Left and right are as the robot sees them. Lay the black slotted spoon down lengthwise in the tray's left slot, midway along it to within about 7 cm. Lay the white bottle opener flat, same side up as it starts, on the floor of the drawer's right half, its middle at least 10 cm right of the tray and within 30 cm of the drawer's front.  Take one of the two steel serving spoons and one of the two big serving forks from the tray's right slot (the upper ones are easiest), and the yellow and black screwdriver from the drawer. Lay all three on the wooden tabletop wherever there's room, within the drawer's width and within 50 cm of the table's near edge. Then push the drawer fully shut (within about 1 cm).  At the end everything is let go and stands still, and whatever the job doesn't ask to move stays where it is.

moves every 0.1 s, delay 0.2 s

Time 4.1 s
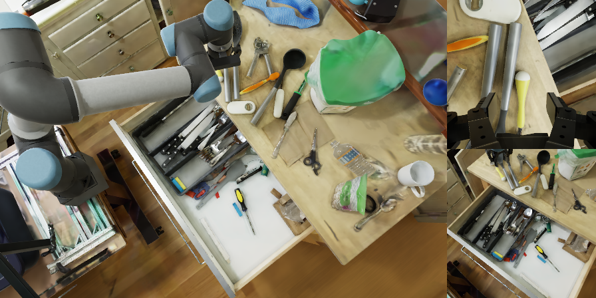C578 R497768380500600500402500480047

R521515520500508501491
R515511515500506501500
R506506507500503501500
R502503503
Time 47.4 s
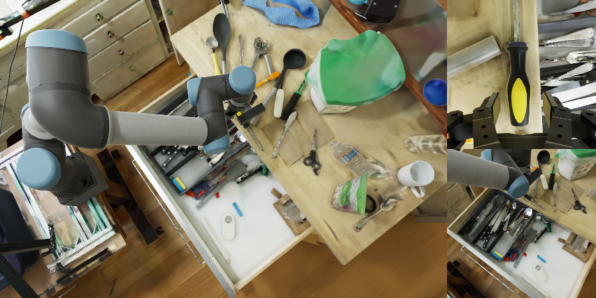C578 R511791344499600500414499450045

R488489474501538500486
R487493474502538499494
R488497474502539500489
R488497474502539499494
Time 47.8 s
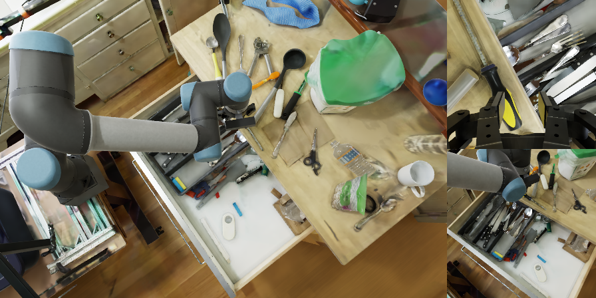C578 R507785336499600501401499488034

R488500474501539499489
R488501474502538499494
R489509476502536499490
R491515478502535499495
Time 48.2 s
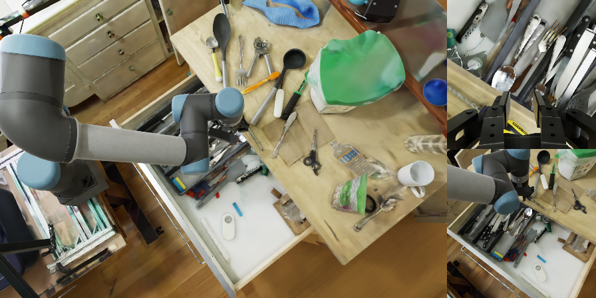C578 R503786327501600503407499537023

R495526485500526499494
R498532491500518499500
R502545498500507499500
R503554501501503500500
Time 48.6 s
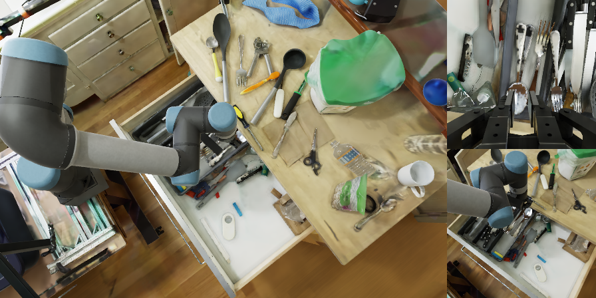C578 R500792320503600503428500570014

R505562504
R505564505
R505557505
R505549504
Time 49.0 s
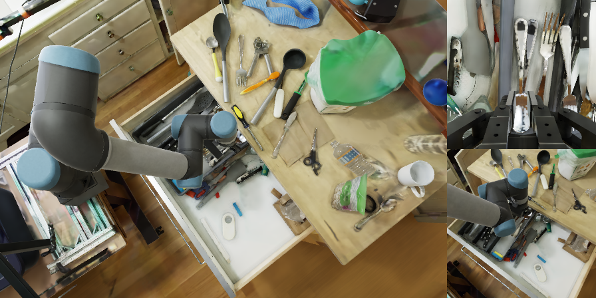C578 R502812320503600504431500573014

R503533503
R502523503
R501510502
R501504501
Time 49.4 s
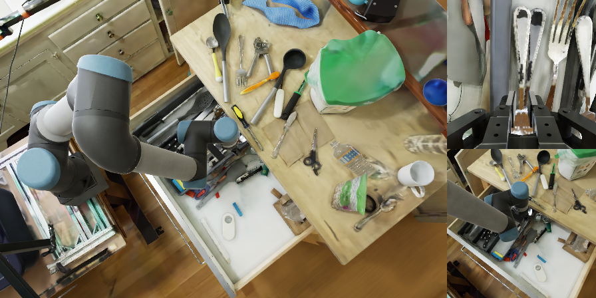C578 R503828322503600504431499573014

hold
hold
R501506501
R501513501
R501520501500501499500
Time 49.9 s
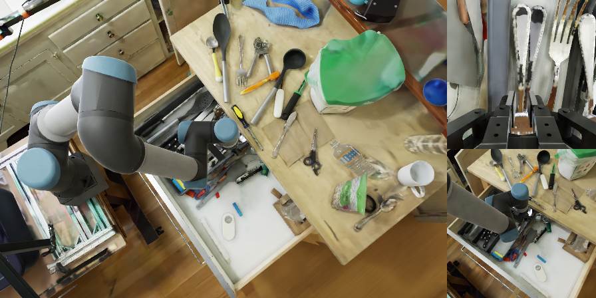C578 R503830322503600504431499573014

R501521501
R501518501
R500513500
R500506500
